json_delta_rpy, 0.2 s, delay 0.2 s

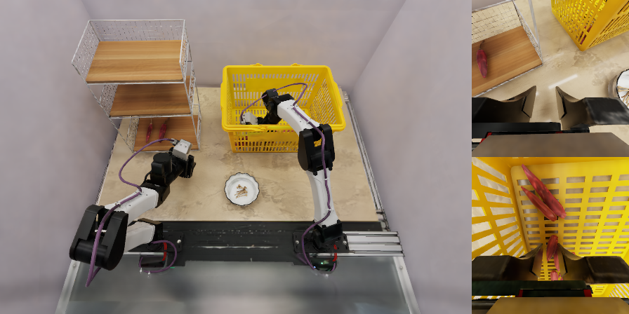R 445 -111 27, -2 41 -91, 100 0 -2, 34. L 305 201 71, 82 -37 -43, -41 -91 0, 44. Camera -162 17 957, 48 -1 -88, 0 -100 1

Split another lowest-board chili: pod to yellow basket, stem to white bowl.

{"right": {"position": {"x": 1.1, "y": 0.8, "z": 0.2}, "grip": 0.41}, "left": {"position": {"x": 10.3, "y": 26.8, "z": -3.6}, "rotation": {"roll": -0.7, "pitch": -1.0, "yaw": 4.3}, "grip": 0.52}}
